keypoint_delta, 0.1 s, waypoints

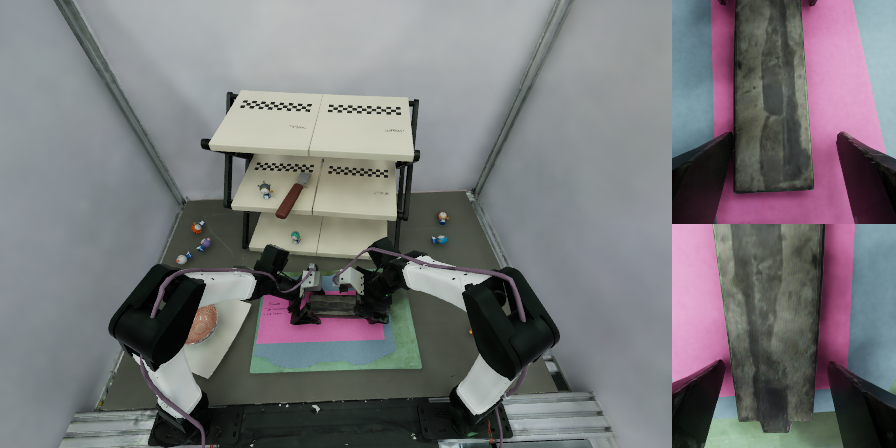R 84 788 363, -48 88 3, 7 0 100, 85. L -56 778 359, 88 47 -9, -8 -5 -100, 84. Camera 811, -1 76 65, 100 1 0

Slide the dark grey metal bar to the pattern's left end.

R507517490509498480510514488 L501506501504507509495499519
